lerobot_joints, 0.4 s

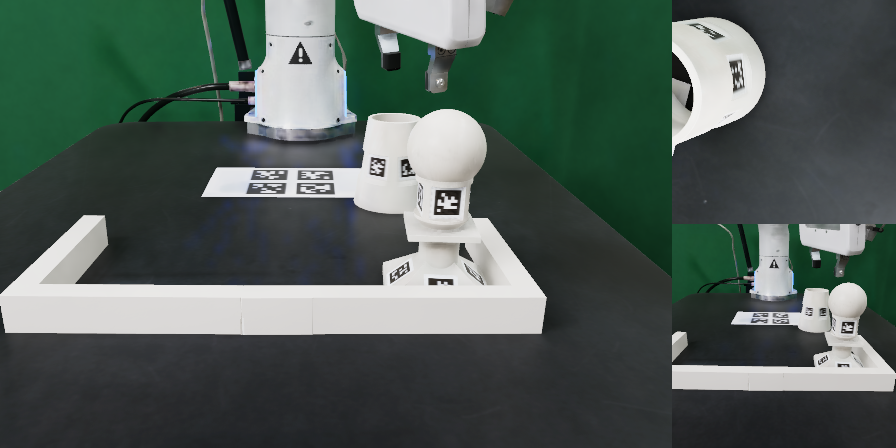R joints 71 11 -59 -142 22 140 112, 443 97 166, -11 7 -99, 96 28 -8, 79. Camera 1078 -28 240, -93 8 -35, 8 100 2
{"j1.pos": 71.1, "j2.pos": 10.5, "j3.pos": -58.7, "j4.pos": -141.9, "j5.pos": 22.3, "j6.pos": 140.5, "j7.pos": 112.1, "grip.pos": 99}

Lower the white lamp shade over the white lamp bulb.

{"j1.pos": 70.6, "j2.pos": -1.7, "j3.pos": -58.7, "j4.pos": -155.4, "j5.pos": 13.0, "j6.pos": 146.9, "j7.pos": 85.1, "grip.pos": 100}
